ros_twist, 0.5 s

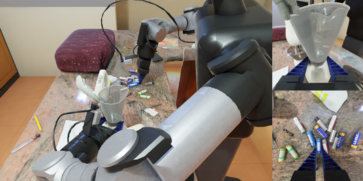R 312 -277 13, 25 7 -97, 28 -96 0, 18. L 330 99 84, -24 -96 -12, -97 24 0, 62. Camera 146 585 588, 17 -79 -59, -98 -21 0

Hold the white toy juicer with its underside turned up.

right_twist: {linear: {x: 0.000, y: 0.000, z: 0.001}, angular: {x: 0.00, y: 0.00, z: 0.00}}
right_gripper: {position: 0.008}
left_twist: {linear: {x: 0.000, y: 0.000, z: 0.000}, angular: {x: 0.00, y: 0.00, z: 0.00}}
left_gripper: {position: 0.021}
